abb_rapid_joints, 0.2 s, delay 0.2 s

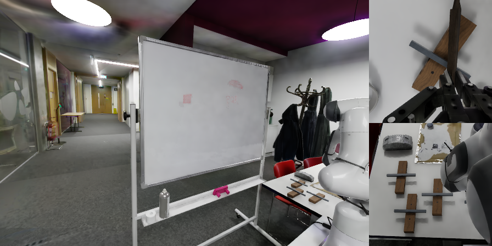R joints -50 17 -26 -140 13 154 -27, 473 101 89, 0 -2 -100, -50 86 -2, 11. Camera -859 -121 665, 49 86 -13, 87 -49 4
MoveAbsJ [-49.7,16.6,-26.0,-139.8,13.1,153.5,-27.2], vmax, fine, tool0;
g_MoveTo 11.1;

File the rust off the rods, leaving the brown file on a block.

MoveAbsJ [-55.7,12.0,-20.8,-145.6,9.6,156.2,-62.0], vmax, fine, tool0;
g_MoveTo 0.0;
